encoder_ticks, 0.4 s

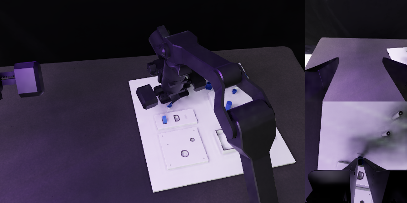R joints 18 128 107 -60 0 0, 447 -104 42, 15 5 -99, 32 -95 0, 9. L joints 1 69 74 -44 -1 -1, 348 254 287, 78 2 -62, 3 -100 0, 86. Camera -106 -10 735, 63 -5 -78, -10 -100 -1
2253,3510,3266,1368,2050,2043,9,2058,2828,2892,1543,2041,2039,86

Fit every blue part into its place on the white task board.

2253,3512,3259,1377,2051,2045,0,2058,2828,2892,1543,2041,2039,86
